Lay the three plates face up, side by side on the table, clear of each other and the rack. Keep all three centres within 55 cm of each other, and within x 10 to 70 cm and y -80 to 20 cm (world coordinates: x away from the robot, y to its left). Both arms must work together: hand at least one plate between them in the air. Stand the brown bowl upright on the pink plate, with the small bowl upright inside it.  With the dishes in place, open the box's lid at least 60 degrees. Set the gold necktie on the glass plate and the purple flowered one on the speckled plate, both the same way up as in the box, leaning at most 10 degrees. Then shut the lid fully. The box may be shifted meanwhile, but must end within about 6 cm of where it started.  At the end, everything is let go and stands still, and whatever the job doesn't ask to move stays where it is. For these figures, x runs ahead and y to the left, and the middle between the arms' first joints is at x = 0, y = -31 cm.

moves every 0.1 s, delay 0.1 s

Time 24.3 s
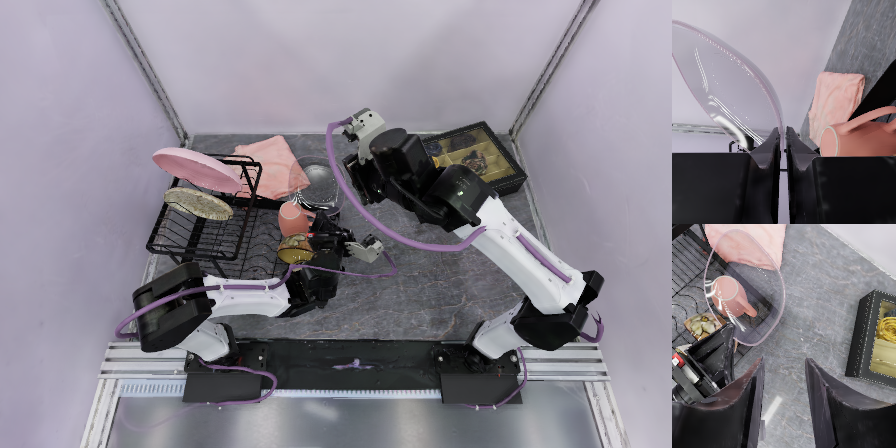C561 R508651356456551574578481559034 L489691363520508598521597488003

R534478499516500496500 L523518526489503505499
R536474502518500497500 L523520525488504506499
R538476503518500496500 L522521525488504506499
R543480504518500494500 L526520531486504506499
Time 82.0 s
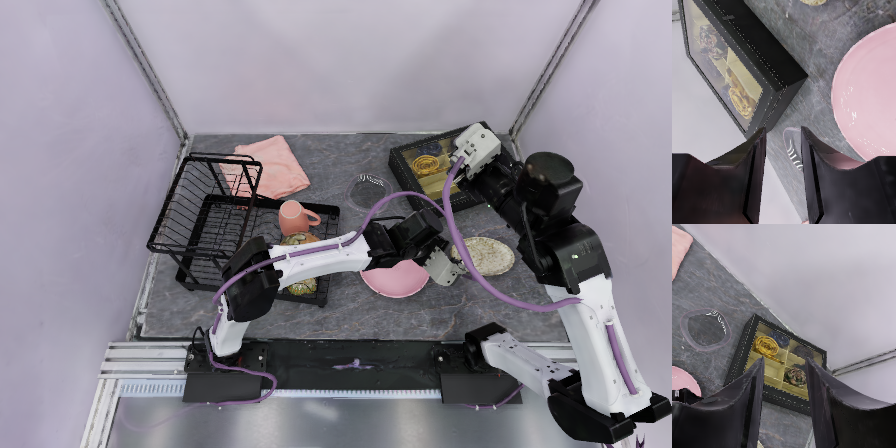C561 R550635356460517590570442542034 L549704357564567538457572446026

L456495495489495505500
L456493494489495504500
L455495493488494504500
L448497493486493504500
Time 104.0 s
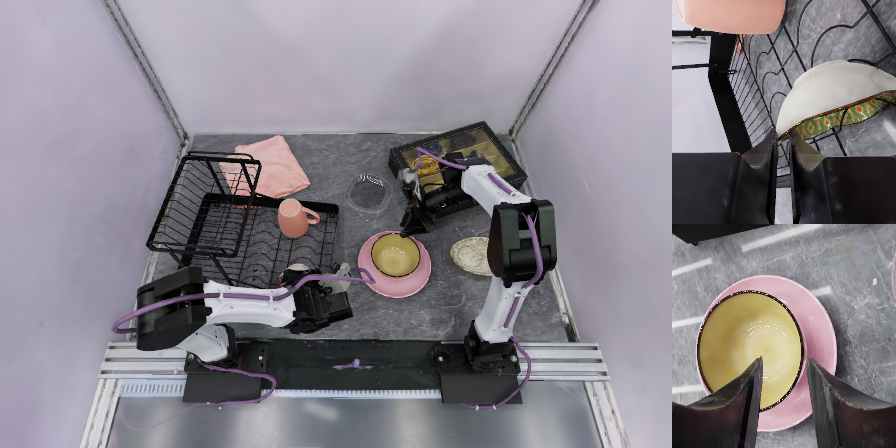C561 R537716362418556493514532594037 L464723337487545588538584463007

R506480515491526508506 L499482503518499497495
R507480516491526508500 L500480504516499498495
R507481516491526508505 L501478505513500498495
R508482517492526508500 L502476506510500498495
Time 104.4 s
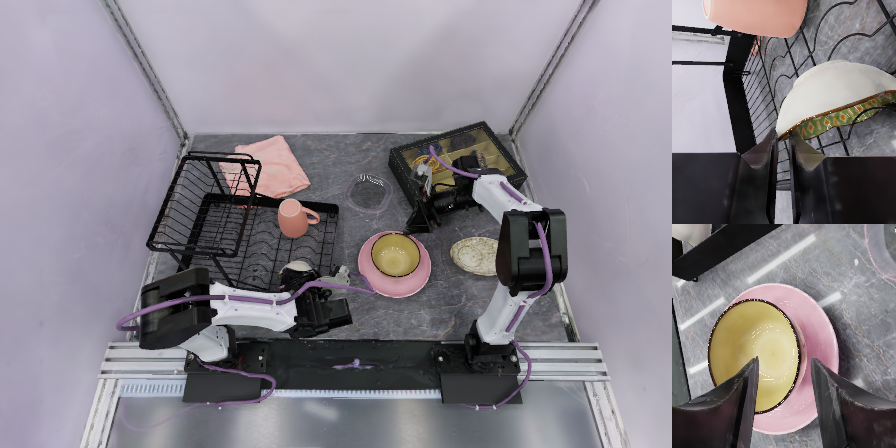C561 R540715365416553507535545582044 L464721338487536592539587472007

R509482518492526508506 L502471505508500498495
R511482519492526507500 L501466503506500499495
R512483521493526507506 L501457501505500499495
R513484521493525506500 L501450500504500500495
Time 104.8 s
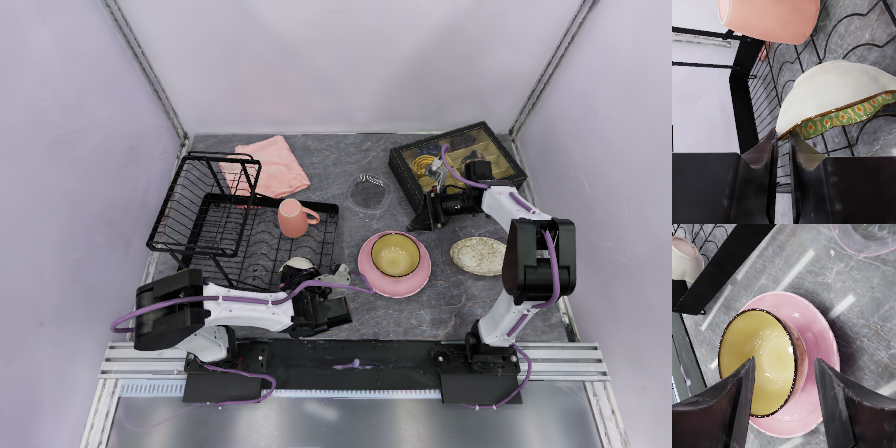C561 R543714368416551520551558564050 L464717338488534593541587473007

R510485518497520504500 L501454500504500500495
R510486518498518503500 L499457498502500500495
R510487517500516501500 L497463497501499501495
R511488517500515501500 L498464497500499500495
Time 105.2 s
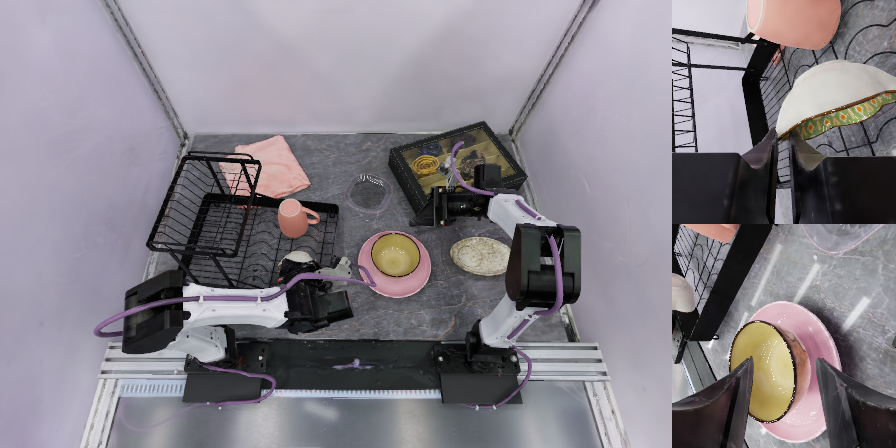C561 R546714371418549529557566549052 L465708339488534593540587473007

R511489517501513500500 L499467497500498498495
R509489515502511500500 L498472497
R509490514502511499507 L500477497497498496495
R510490514502511499507 L501481497495498494495
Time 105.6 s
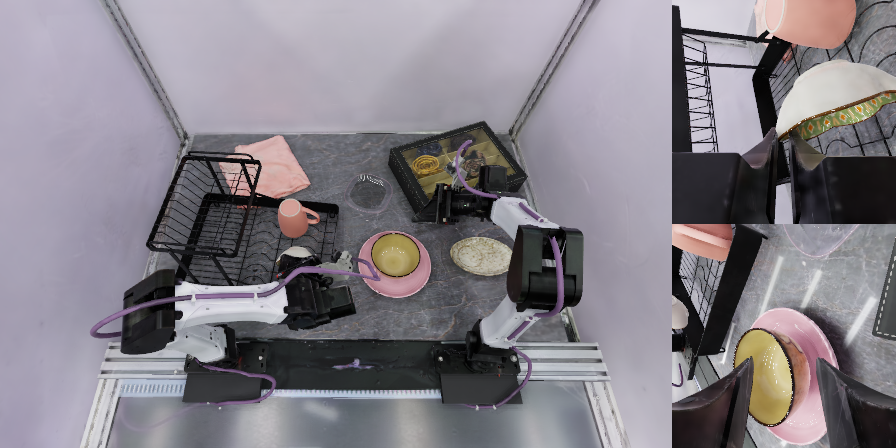C561 R548714373420549534560570539054 L465703338486535593541587474007

R511490515502512499505 L504482496494497492495
R512489516502513499500 L503484497493496491495
R512489515502513499500 L502485497493495491495
R509488514503510499500 L501488497494496493495
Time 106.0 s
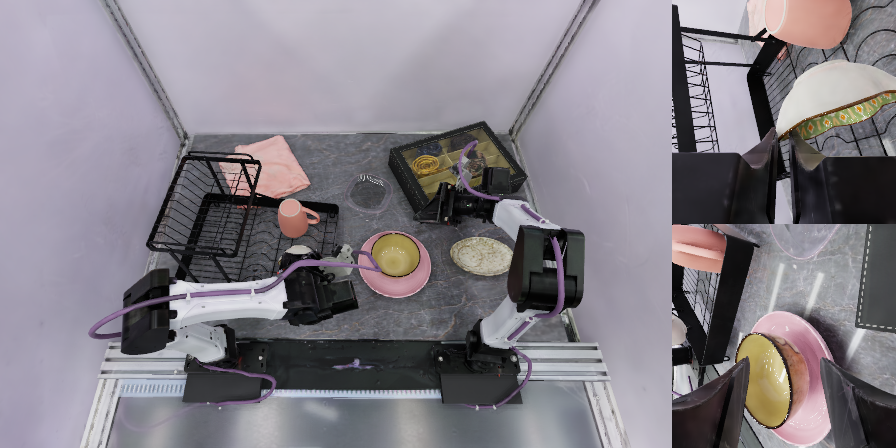C561 R551715375423550539562573529058 L467700338486541590547583470007

R507487513505507498500 L500490497496498496495
R504487512506505498500 L499492496498499498495
R504488511507504497500 L499492497
R504488511507503497500 L500491498
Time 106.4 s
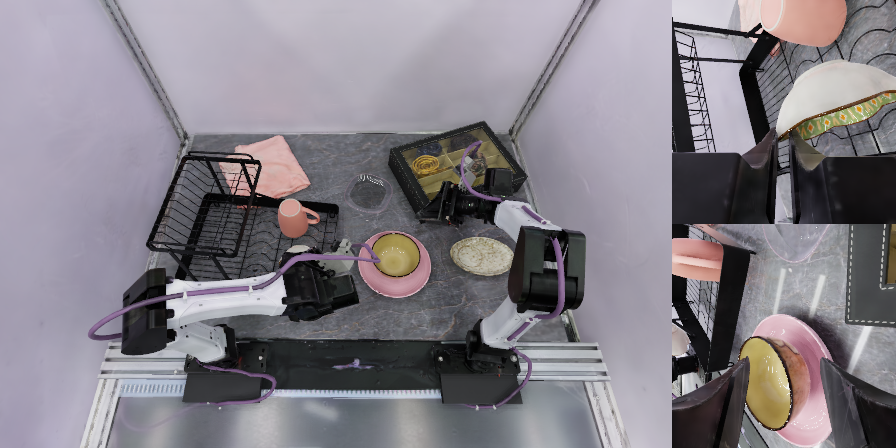C561 R551715375424551540563574525058 L467700338486543589549581468007

R504488510507503497500 L500491498
R503489509507503497500 L500492498
R502491507505502498500 L500494498
R501496505503501499500 L500497498
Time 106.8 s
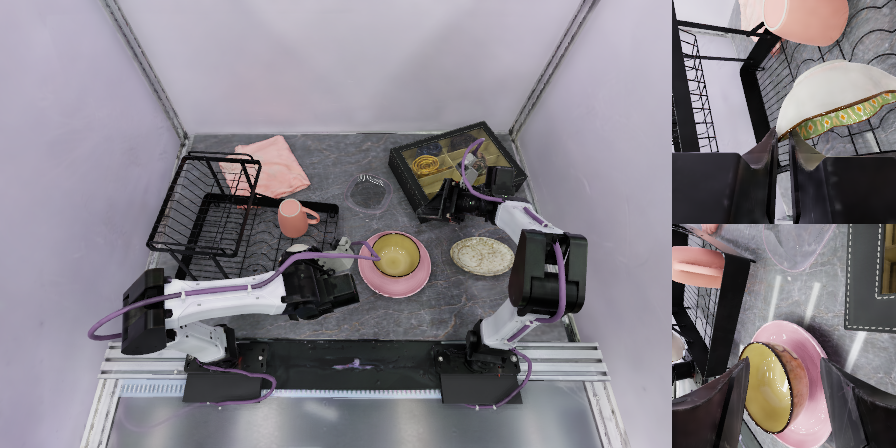C561 R552711378426550545565571528058 L467698338485544589550581468007

L500498499
R499503500
R499503499
R499503499
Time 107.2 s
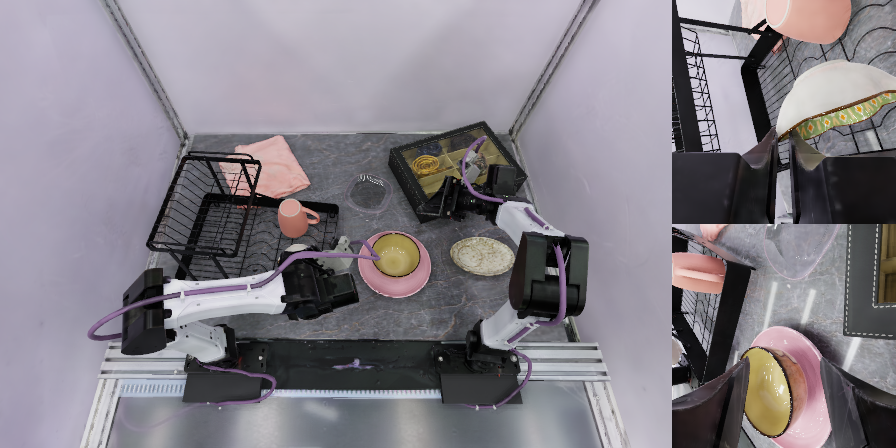C561 R552711378427550546565570529058 L466698337485544588550581469007

R500503499
R500502499
R500502499
R499502499
R499502499
R499502499
R507504503495507502500 L506498500495497494495
R514505507491514504500 L510496500489494489495
R521506511488520505507 L515496501485491484495
R526507514487524505507 L516501501482489484495
R528508517487525505508 L514508500480488486495
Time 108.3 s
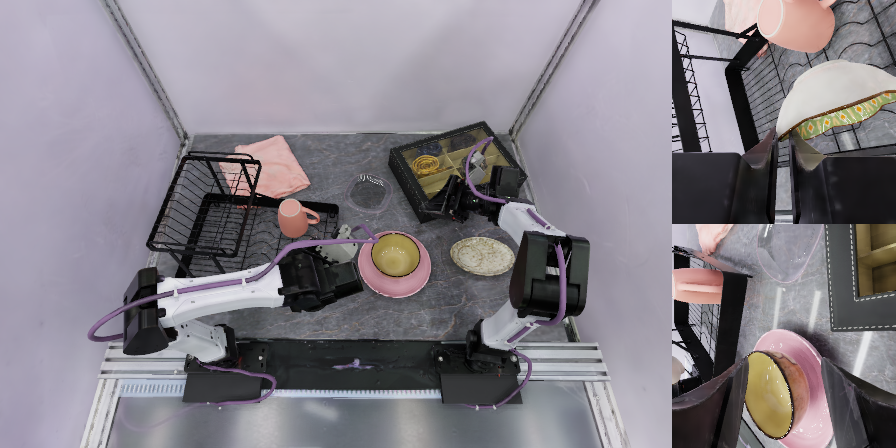C561 R557712381431552551566574513065 L472694338489554584564568465007

R529508518486526505500 L516510498479488486495
R531509519486526505506 L518511497478488485495
R532509520486526505500 L519510497478487484495
R534507522487527505506 L521512497478487484495
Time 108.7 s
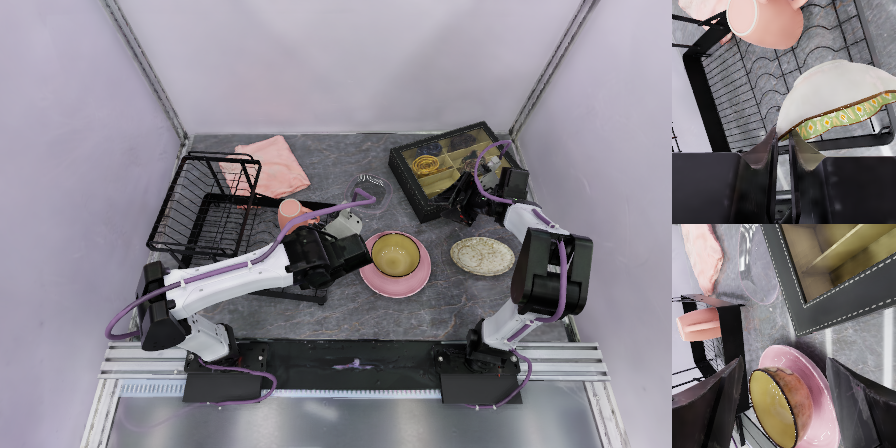C561 R565715385442557558562577486071 L478694338490569572578550462007

R535505524488527504500 L523513497478487484495
R537502527489527504506 L525514497477487484495
R539501529490527503500 L526514497477487483495
R541502529489527504506 L528514497477487483495
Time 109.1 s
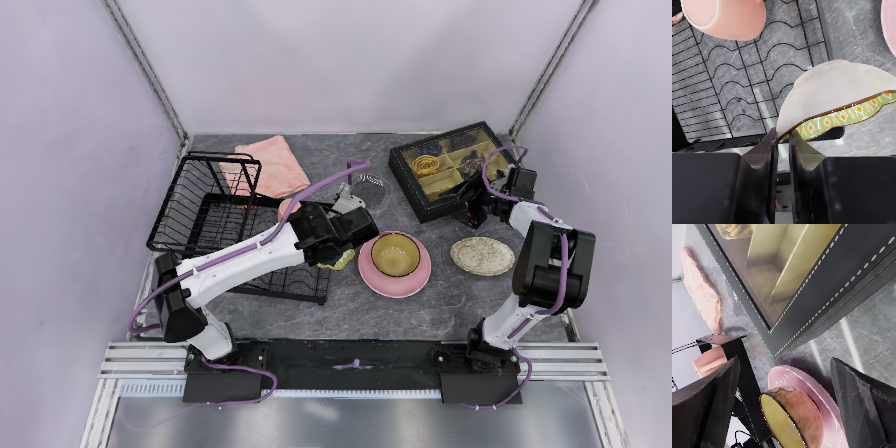C561 R575719392453563562552576462078 L486695339495582558589529466007

R542504527488527504500 L529515496477487483495
R543505526487527504506 L530515496476487483495
R543507524486527504500 L531516497475487483495
R531505517490521503500 L531517498475487483495
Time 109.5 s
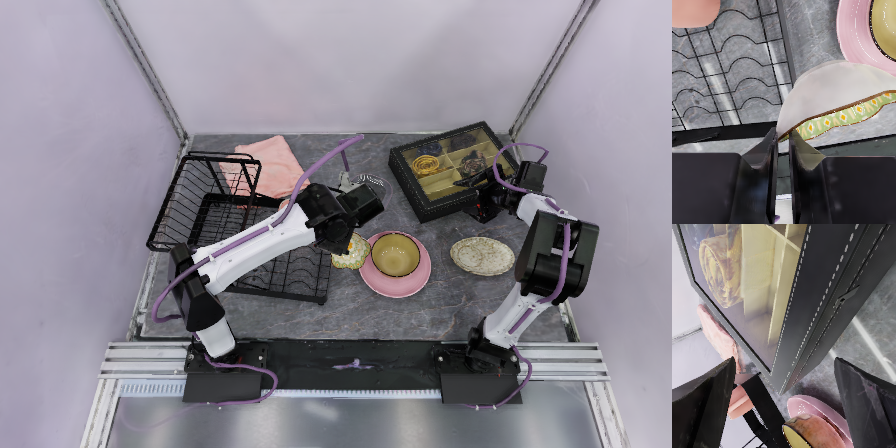C561 R587721400466569565537573442084 L495698340503591542596509473007

R519502509493514501500 L533516498475487483495
R509500502496508500500 L533516497474487484495
R506498502498504500500 L534516497473487484495
R505496503 L534516497473487484495
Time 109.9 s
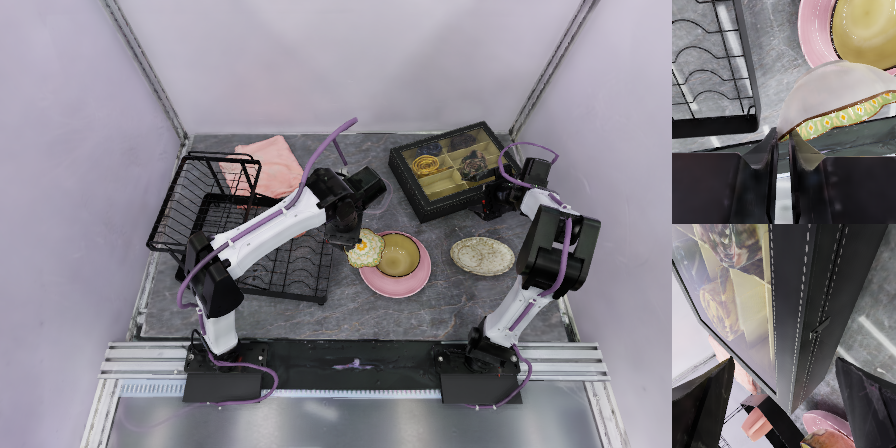C561 R592723402471572563530569435084 L504701341513596524599491486007

R504496503 L533517497472487485495
R504496503 L533516497472488485495
R503498502 L534515498471488485495
R502499501 L532515498470488486495
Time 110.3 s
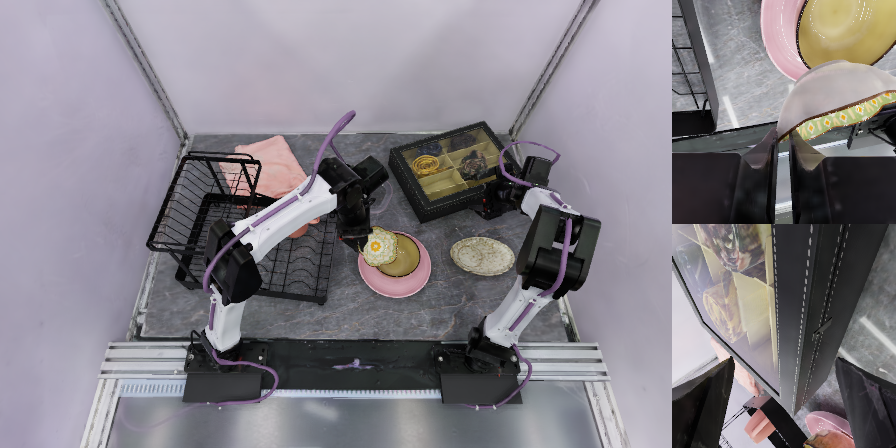C561 R592722402473572564529569434084 L513706342522597506598478501007

L532515498470488486495
L530515497469488487495
L527514496470488488495
L521509496476491490495
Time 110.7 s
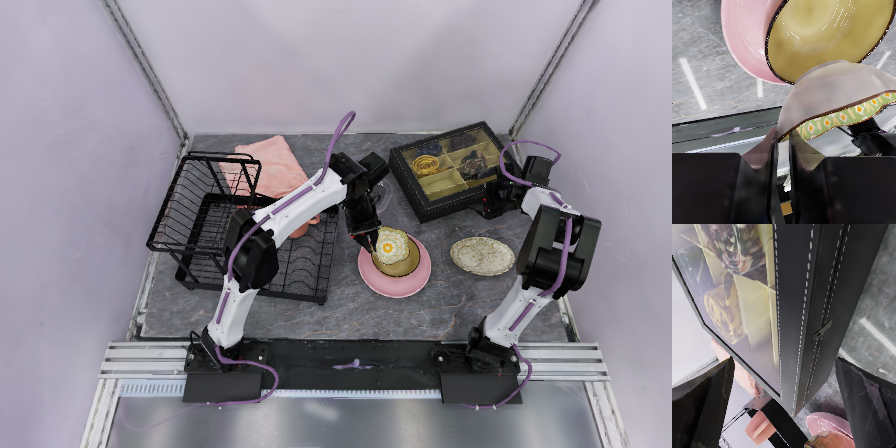C561 R593722403473572564529569434084 L521712344530594487594472517007

L515508495482494492495
L511507495487496493495
L509507496490497493495
L508510497491498494495
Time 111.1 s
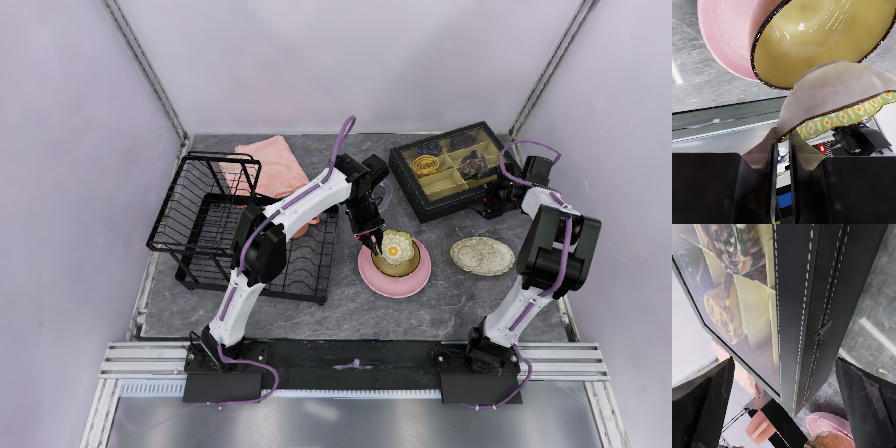C561 R593722403473572564529569434084 L524714344534592481593471524007

L505514496491498495495
L503517495490498496495
L502519495490498496495
L503517496490498496495
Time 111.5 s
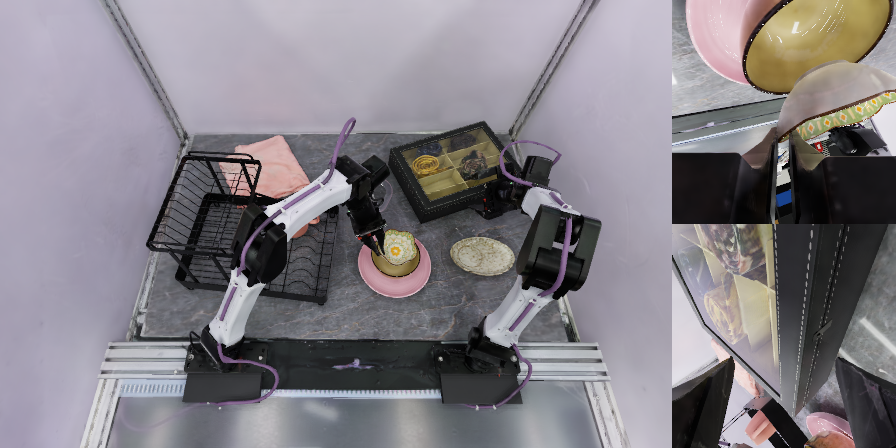C561 R593722403473572564529569434084 L525716344536591480592470525007

L503513496491499496495
L502511496491499496495
L501509495491499497495
L501508495491499497495
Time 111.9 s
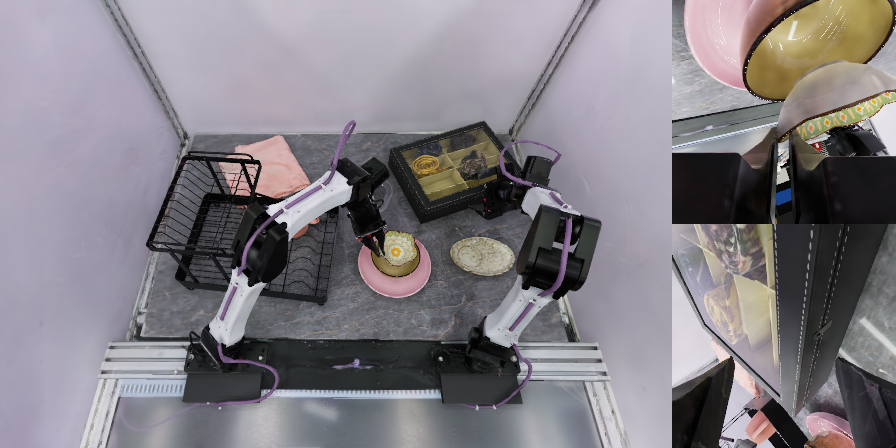C561 R593722403473572564529569434084 L525717344536591480592469526007

L500508494491499497495
L500508494491499497495
L500507495492499497495
L501504496494499498495
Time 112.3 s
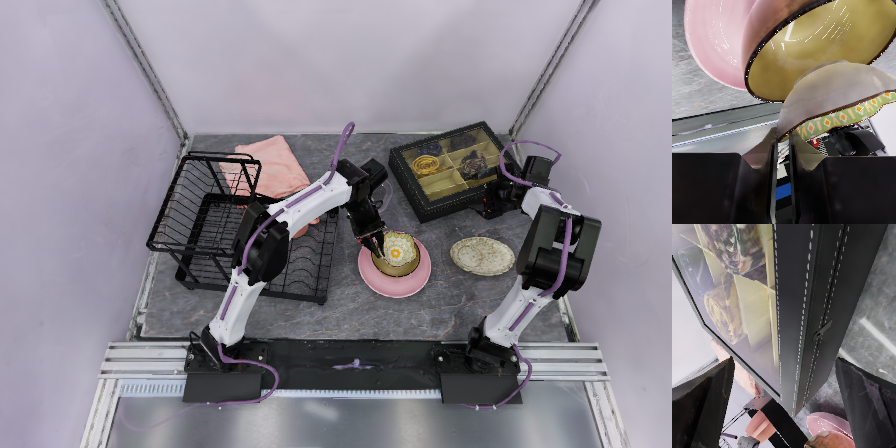C561 R593722403473572564529569434084 L525719343537590476591470528007

L503500497497500498495
L503497497
L502497498
L501498499
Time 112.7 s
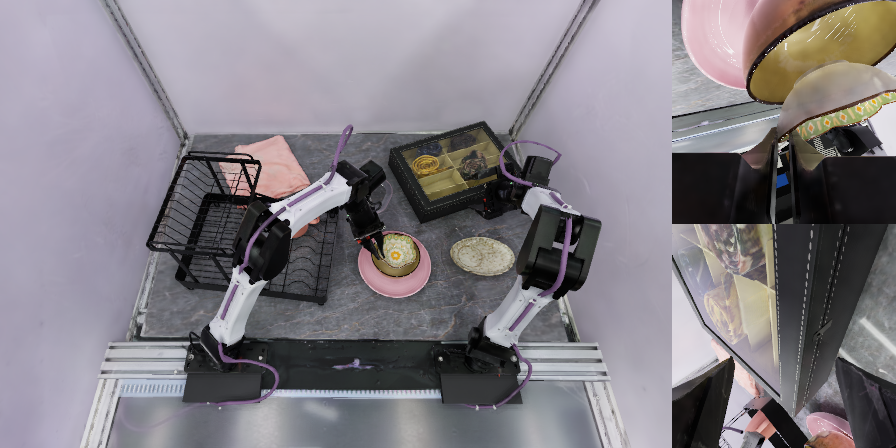C561 R593722403473572564529569434084 L525719343539588473590469529007

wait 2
L502511501502500501495
L504522503503500503495
L504531505504500504495
L505536506504500505495
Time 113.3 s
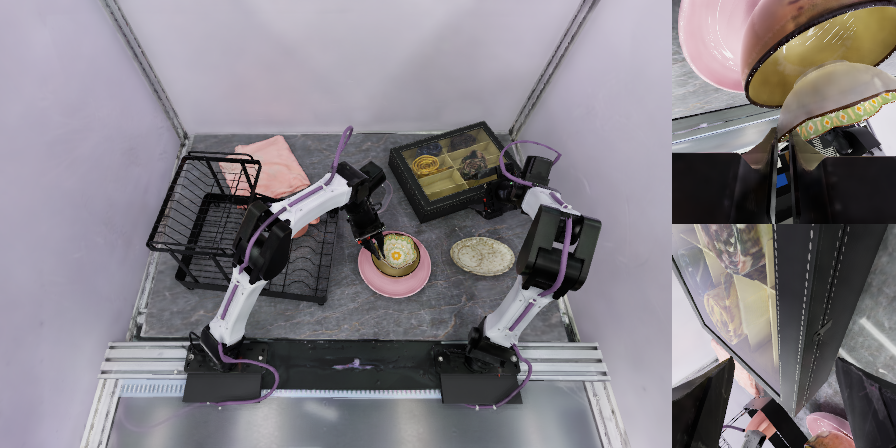C561 R593722403473572564529569434084 L526722344539588474590469530007

L503534504504500504495
L502529503504500504495
L500519502504500503495
L501511503504500502495
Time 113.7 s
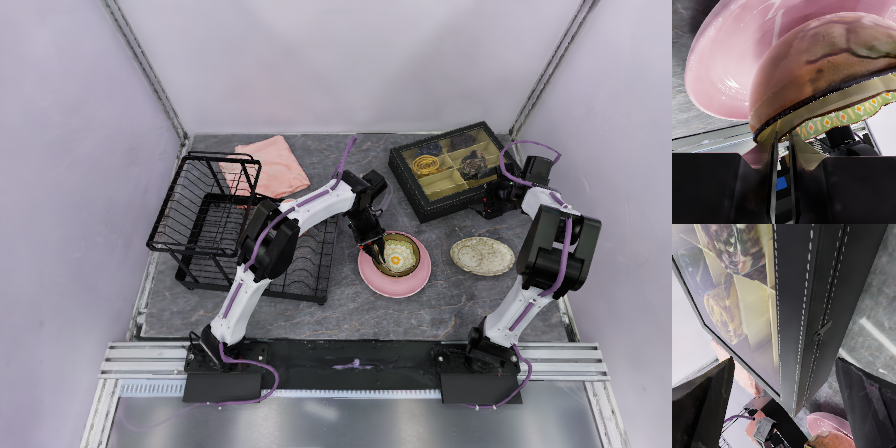C561 R593722403473572564529569434084 L527730344538589474591470530007

L502507503504501502514
L503506502503501502513
L502503502503501503512
L501502501503501503500
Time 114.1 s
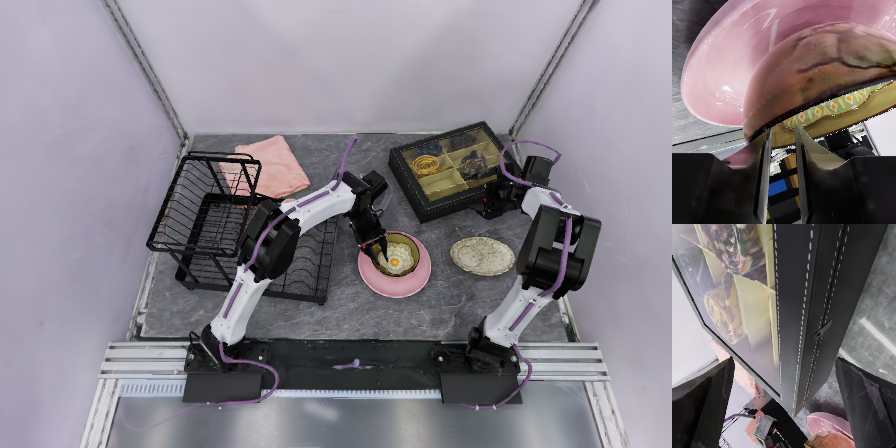C561 R593722403473572564529569434084 L528730344539589475590469530018

L499485502503500503500
L497470503502500504500
L496454504502500504500
L494445503502501504500
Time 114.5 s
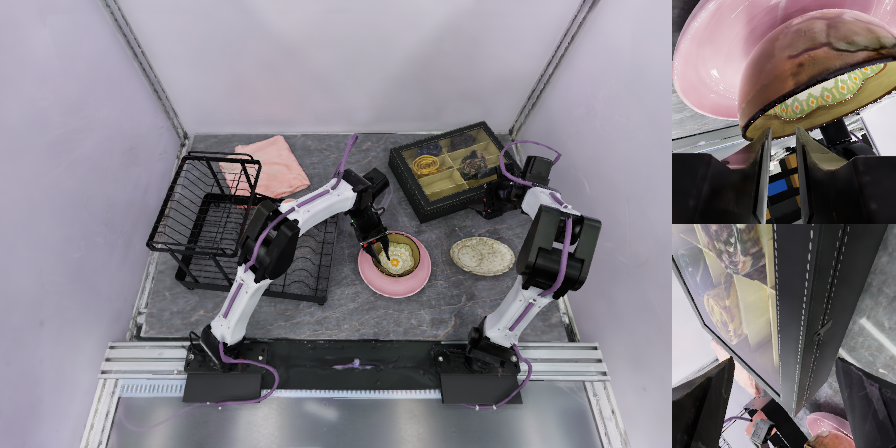C561 R593722403473572564529569434084 L529723346540589477590467529018

L490463499501500505500
L487483496499500507500
L487501494498500508500
L490502497499500506500
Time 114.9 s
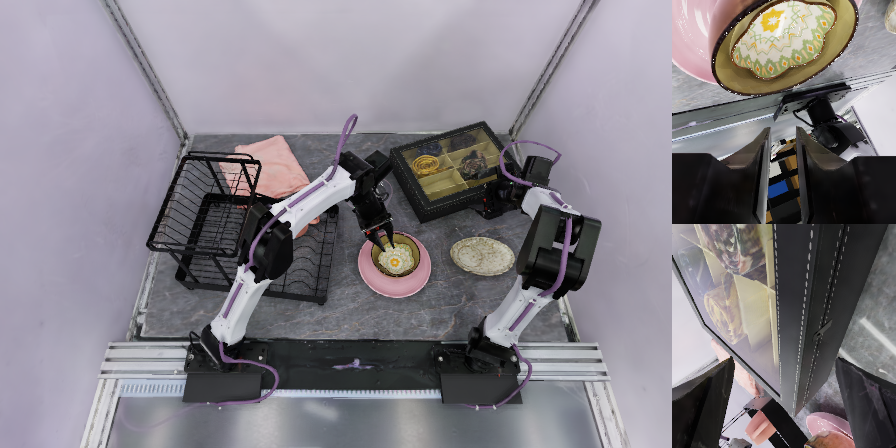C561 R593722403473572564529569434084 L529713345540589476590467529018

L493502500501500505500
L493502501502500504500
L495502502502500504500
L496501502502500503500
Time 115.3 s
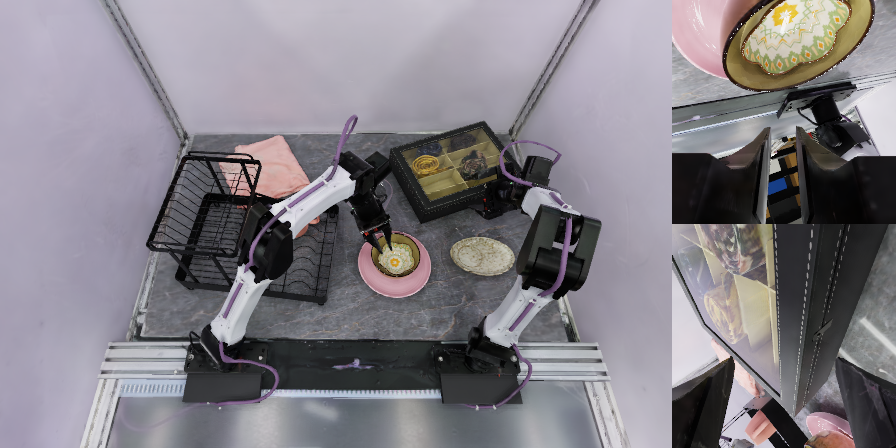C561 R593722403473572564529569434084 L528714345538590476591470529018

L498500502
L499500502
hold
hold
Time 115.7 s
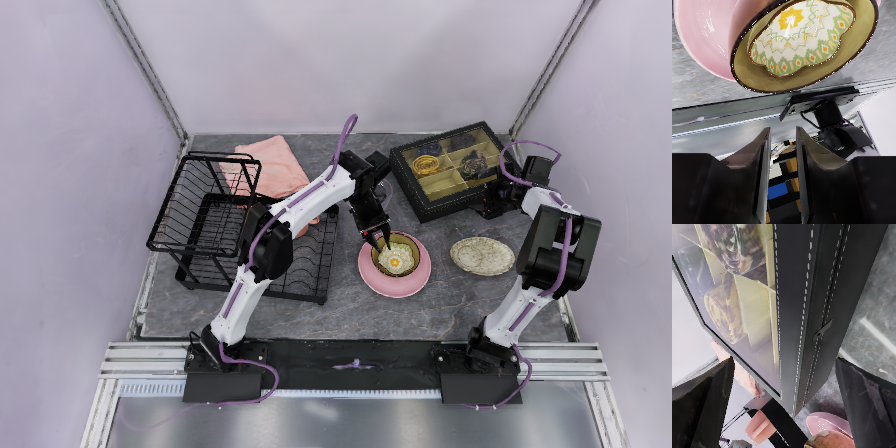C561 R593722403473572564529569434084 L527714346536591478591471529018

hold
hold
R499502505 L493493501508502498505
R497505509 L485485502515504498505
R495506514 L477478502522505497506
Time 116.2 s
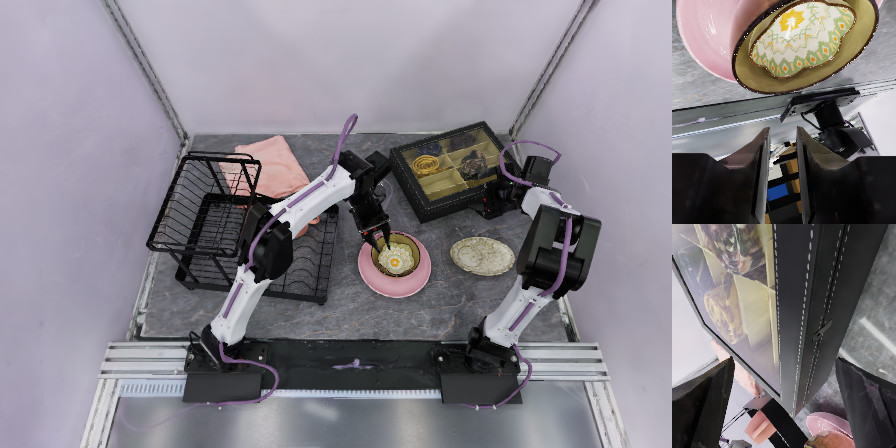C561 R593723403473572563529569434084 L525715345534592479592472528022

R494506516 L475465505529506495500
R493498518 L476459509533507493506
R491491519 L478461512533508493500
R491486519 L478468512532508495506
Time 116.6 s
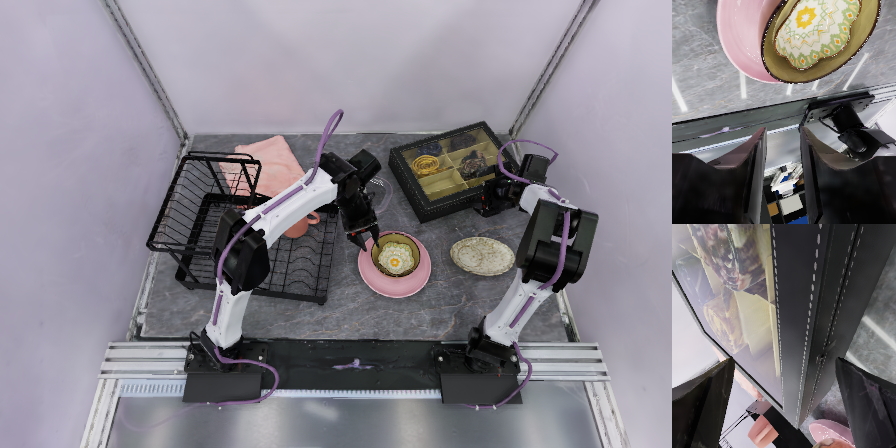C561 R592724407472572563528569433084 L517705345537593500592464515028

R492485518 L478473512531508496500
R491481521502501498500 L477474512531507497506
R489476525504500498500 L478470512532508497500
R488473526506500499500 L478466513533508496506
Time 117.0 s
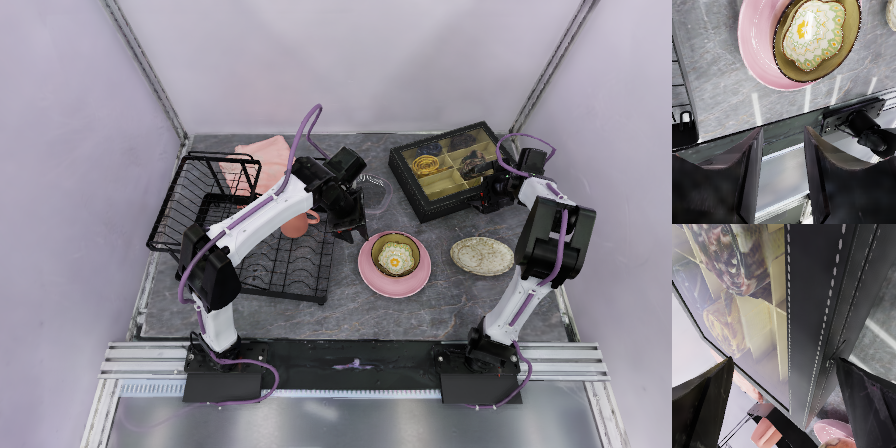C561 R592725408474577558528564428085 L509698347539590520592461500034

R488470528509499499500 L478465514534508497500
R488467527511499500500 L477465514533508497506
R488465527512499500500 L477464515533507497500
R488463527513499500500 L476463516533507497506
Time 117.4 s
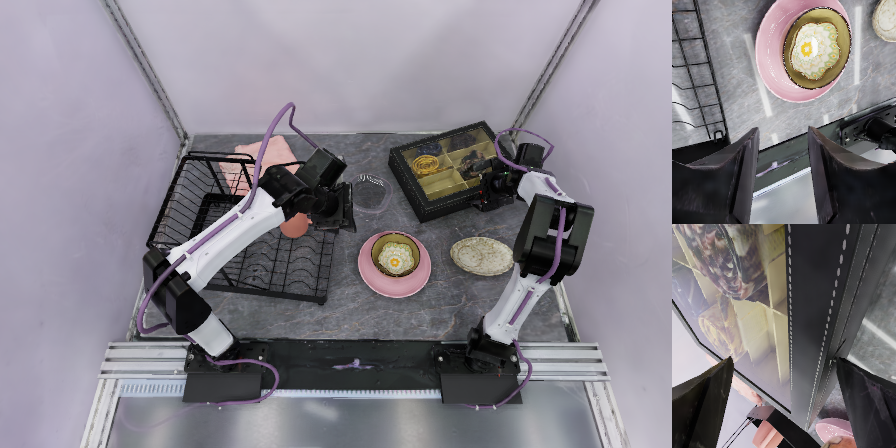C561 R592725408475580555528560425085 L501689348543581541590461482040

R489462527514498500500 L476462517533507498500
R489461527514498500500 L475460518533507498507
R489459527515498500500 L473459520533507498505
R489459527515498500500 L472459520533507498507
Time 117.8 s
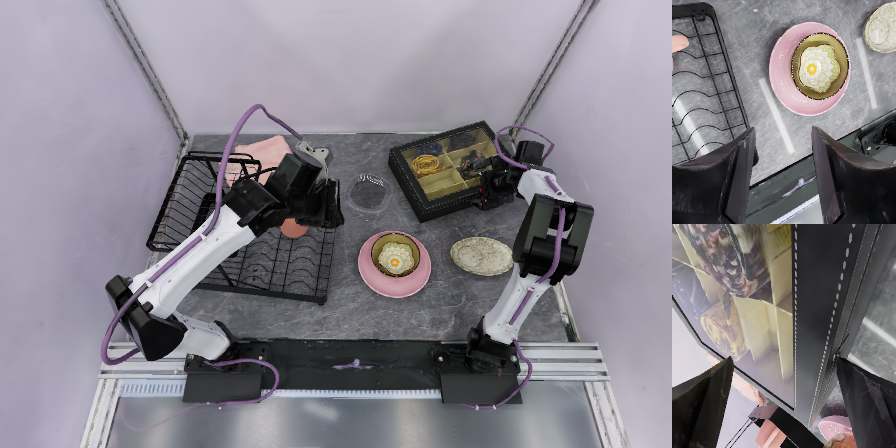C561 R592723409476580554527559424086 L493679350548567557588467465047

R489458526515497500500 L472457519533507498500
R489459526515497500500 L482467516526505498500
R489459526515497500500 L483466515525506498500
R489459526516497499500 L483465515525506498500
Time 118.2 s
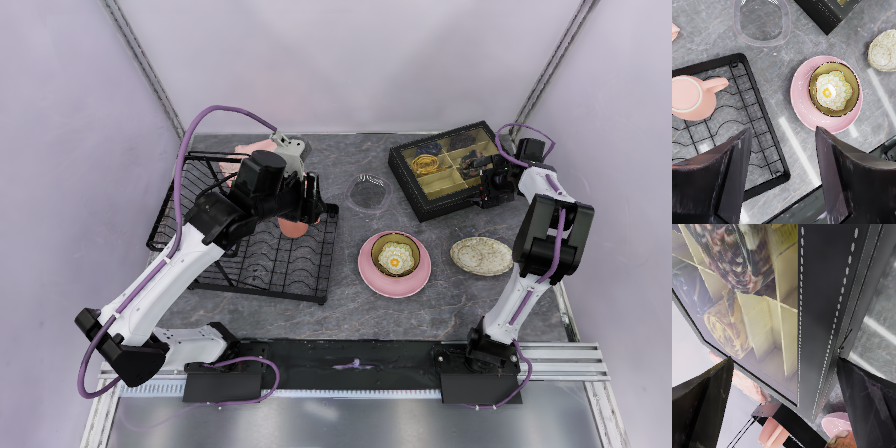C561 R592722409475581554527559424086 L485668354551551569586476454050

R490459526516497499500 L485472514522505498500
R489458526516497499500 L483465512524506497507
R489456527516497500500 L483461510525508497507
R489456527516497500500 L485465510522508497505
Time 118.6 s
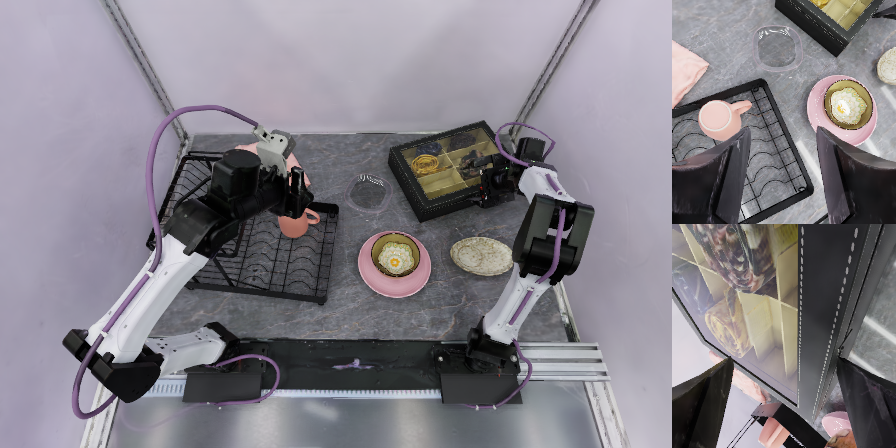C561 R592722409475581553527558423086 L477661357553539575585485449056

R489455527516497500500 L484462509524508497500
R489455527517497500500 L484461508525509497500
R489455527517497499500 L487465507523509497500
R489454527517497499500 L494473505518508498500
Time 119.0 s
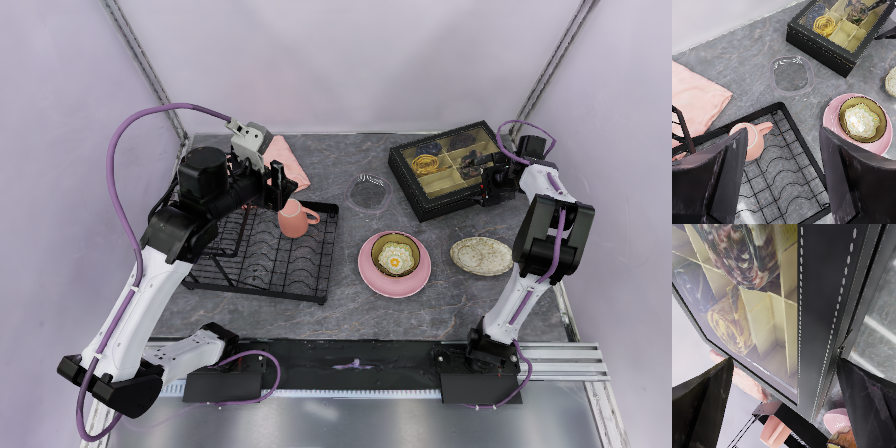C561 R592721409475581553527558423086 L469652360555525580583493445056

R489452527517497499500 L504481502513508498500
R489451527517497500500 L508490502509506499500
R489450528517497500500 L506493503507504498500
R489450528518497500500 L504494504506503498500
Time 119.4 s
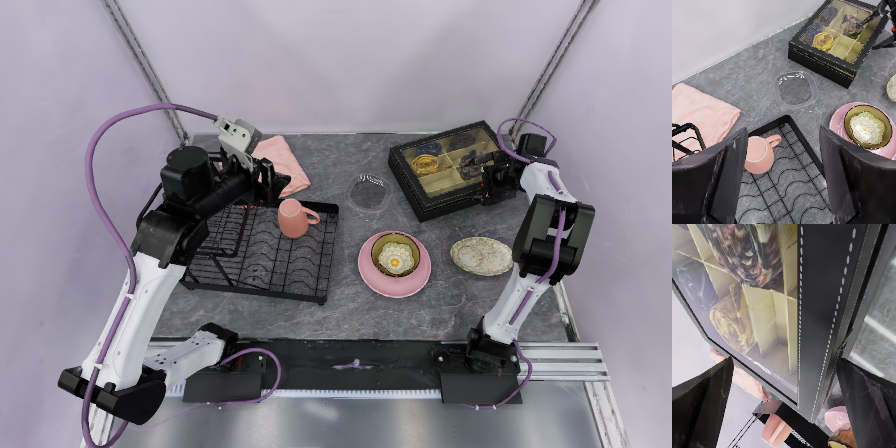C561 R591719409475582552527557423086 L469649360559520578580496441056

R489450528518497500500 L504494504506502498500
R488451527518497499500 L502494503505501499500
R489451527518497499500 L501492502505501499500
R489452527518497499500 L500492501504500499500
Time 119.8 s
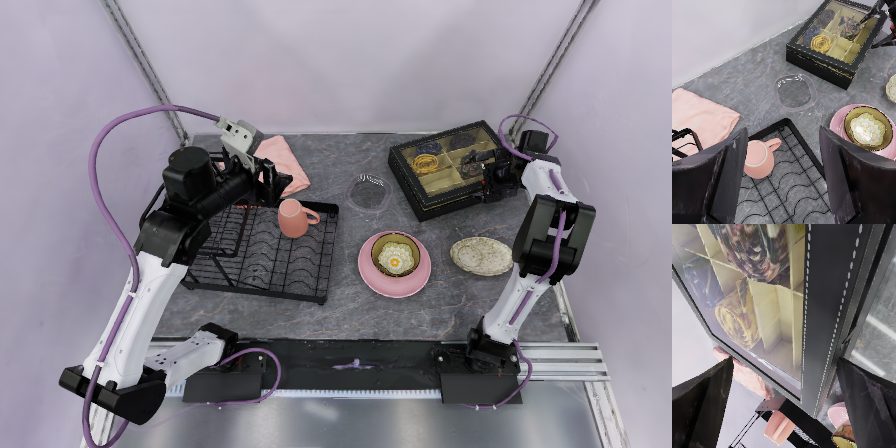C561 R591717410475582552526558423086 L470649361560518578579497439056

R489452527518497499500 L500494500503500499500
R492457519520497499500 L499498500
R494461512521497500500
R499466499524497500500 L500503501
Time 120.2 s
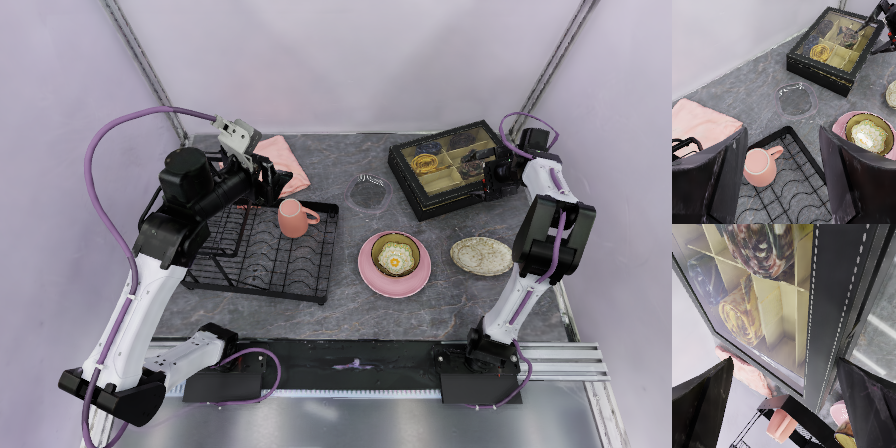C561 R591716410475581553526559423086 L470647361561514578579499439056

R503471487525497502500 L500503501
R503473487522497501500 L500503501
R506484486520498501500 L499503501
R506494488518498501500 L500503501
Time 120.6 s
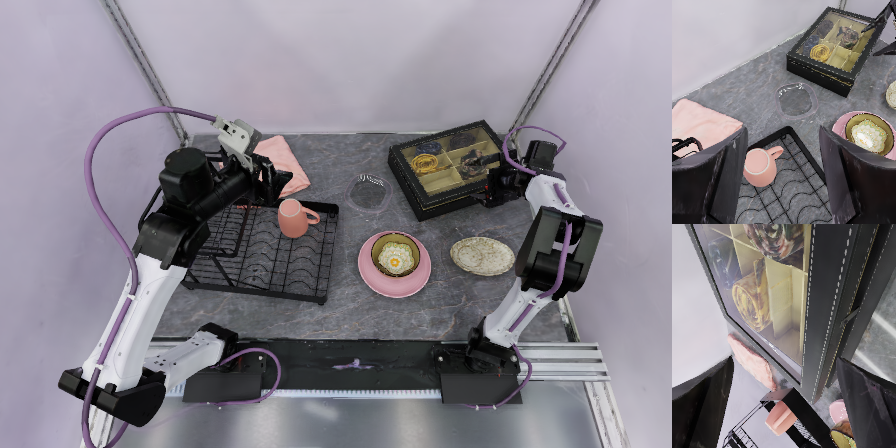C561 R592711405472570566524572435085 L470647361561514578579499439056

R503502485516497501500 L500502501
R502501490516498501500 L500502501
R501496498517498500500
R498492502517498499500
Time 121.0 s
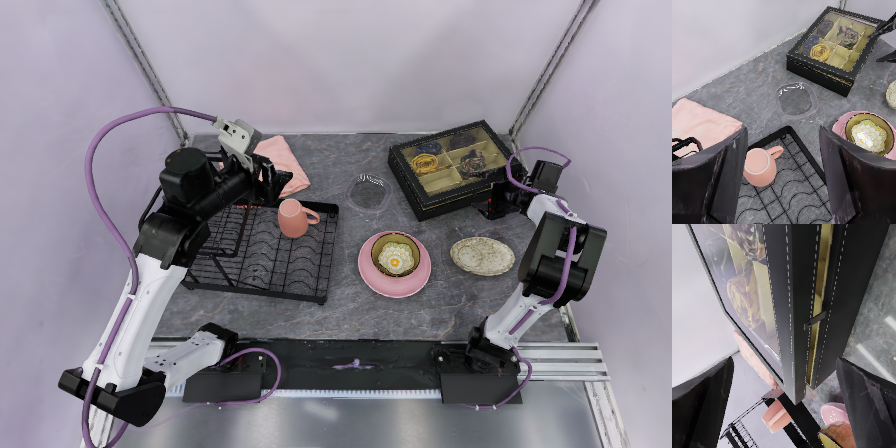C561 R594717400469563571521578441085 L470647361561515578579499439056

R498491503516498499500
R499492502514499500500
R500495501512499500500
R500498501511499501500
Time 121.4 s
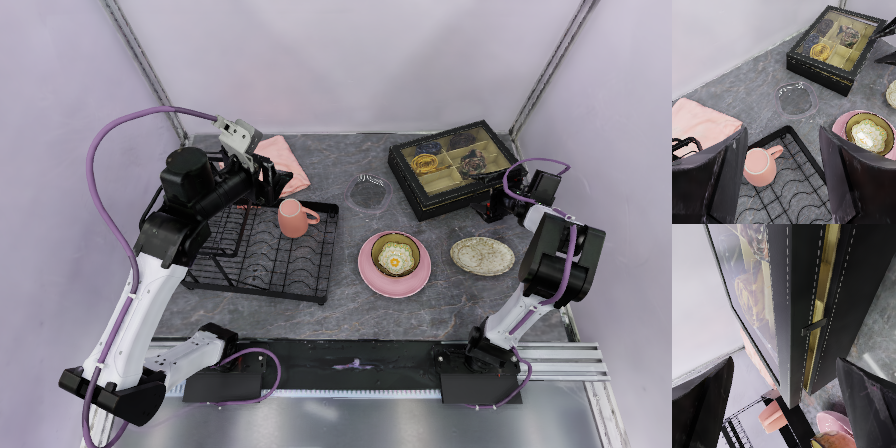C561 R594717401468554578521584450085 L470647361561515578579499439056

R499501500509499501500
R498502500507500501500
R498503499504500501500
R498502499
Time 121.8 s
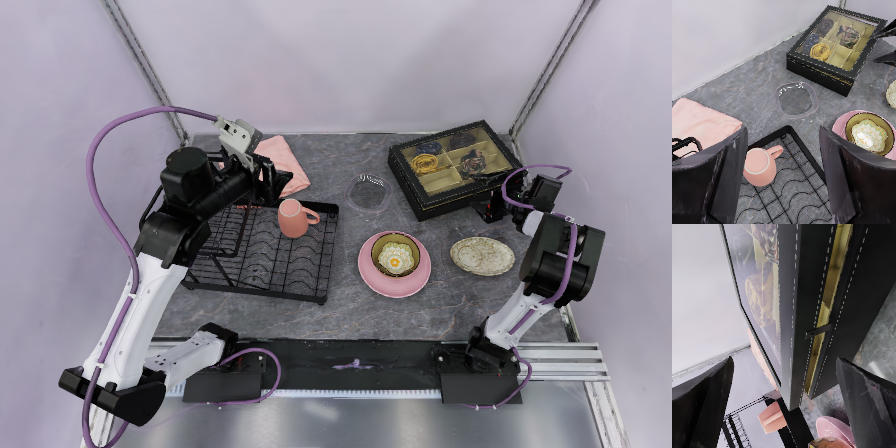C561 R594717401467548581520587456085 L470647361561515578579499439056

R498501499
R498503498
R498504497
R498504497
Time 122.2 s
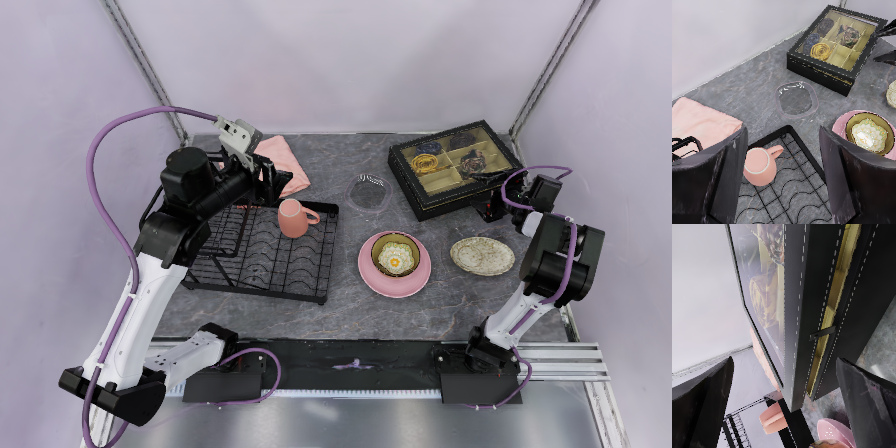C561 R594716401467547582520588457085 L470647361561515578579498439056

R499503498
hold
hold
hold
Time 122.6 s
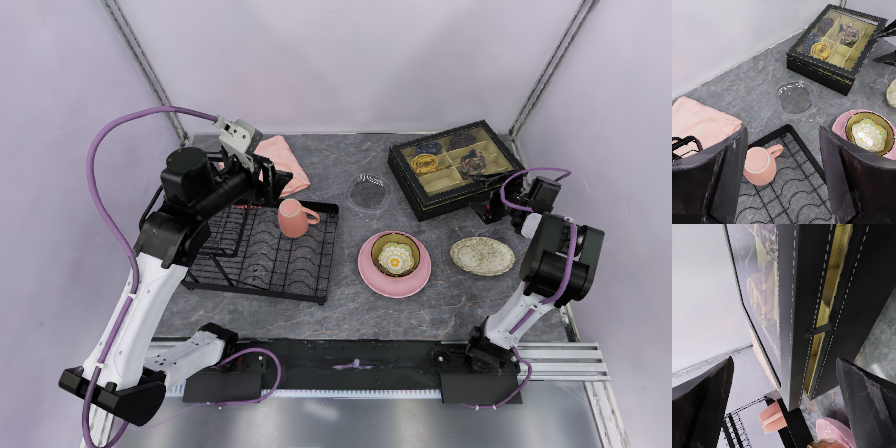C561 R594717401467547582520588457085 L470648361561516578579498439056

R497499506501500501500
R494497514503500501500
R492496519504499502500
R492494522506500501500
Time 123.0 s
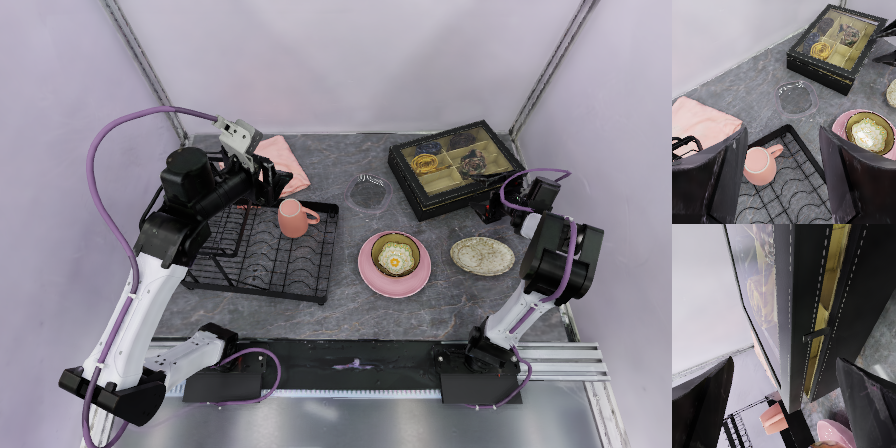C561 R594719402467546582518589457085 L470648361561516578579498439056

R492486524507500500500
R494478524508500499500
R497471523507501499500
R498467523507501499500
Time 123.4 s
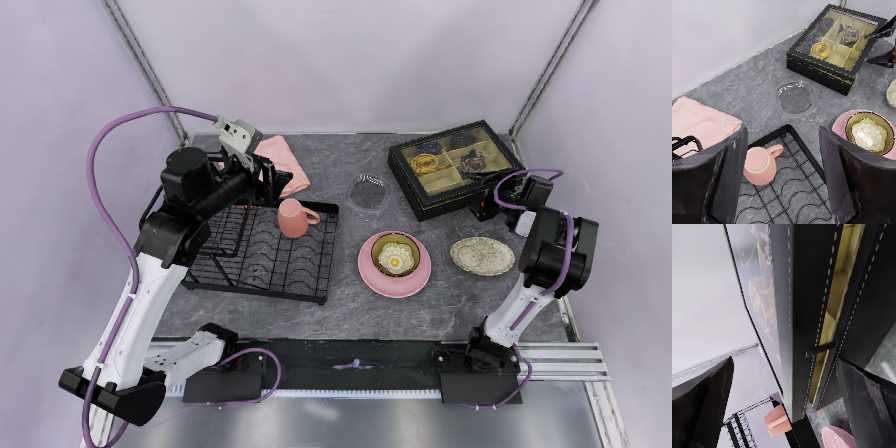C561 R591719404465545582516589458085 L470648361561516578579498439056

R497460524508501498500
R496452525509500497500
R495445527511500496500
R494438528513499496500
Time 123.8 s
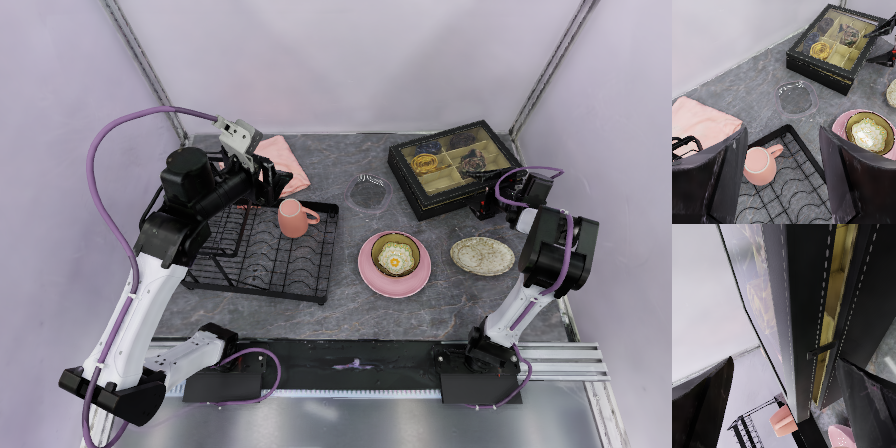C561 R591719405465549580513587452085 L470648361561516578579498439056

R493432530516499496500
R494434528517499496500
R494430529519499496500
R494433525518500497500
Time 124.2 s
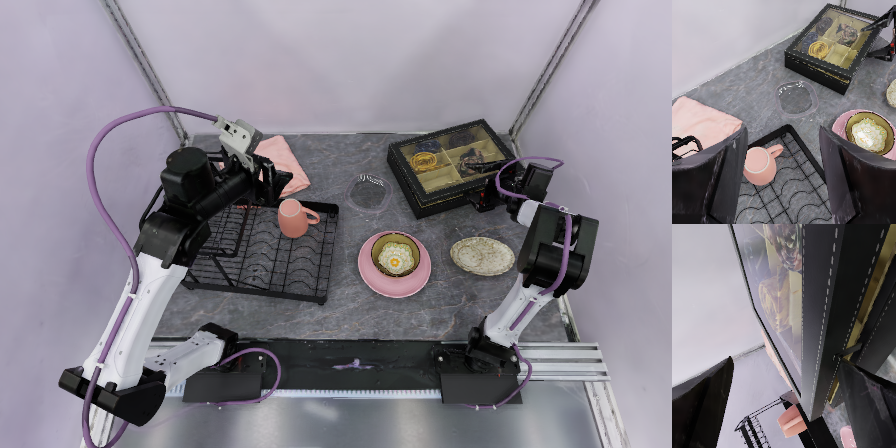C561 R590715409465548580513587453085 L470648361561516578579498439056

R493426529519500497500
R493426528520500497500
R494428526520499496500
R497432523520500495500
